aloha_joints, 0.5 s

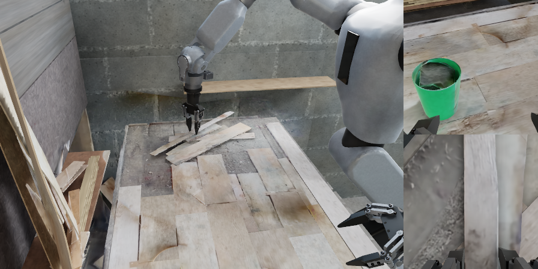R joints 54 74 -138 77 -69 32 22, 541 -266 19, 0 0 -100, -71 70 0, 34. L joints 138 -58 -94 -125 -51 21 34, 276 450 155, 79 -21 -58, -24 -97 3, 90. Camera 581 867 639, -6 -87 -49, -100 6 1
[2.414, -1.021, -1.644, -2.176, -0.889, 0.359, 0.596, 1.00, 0.936, 1.287, -2.408, 1.341, -1.198, 0.558, 0.391, 0.38]

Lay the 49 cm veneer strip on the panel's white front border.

[2.414, -1.021, -1.644, -2.176, -0.889, 0.359, 0.596, 1.00, 1.055, 1.284, -2.421, 1.384, -1.222, 0.608, 0.463, 0.25]
